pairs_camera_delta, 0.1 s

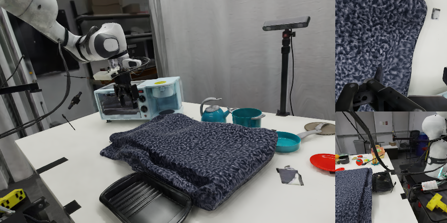R -170 -18 945, 15 94 31, -69 -12 71, 88. Camera 394, -15 -94 -31

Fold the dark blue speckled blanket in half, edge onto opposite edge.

position x=-1 y=+3 z=+1 rotation rx=-0.1 ry=+0.0 rz=+0.0
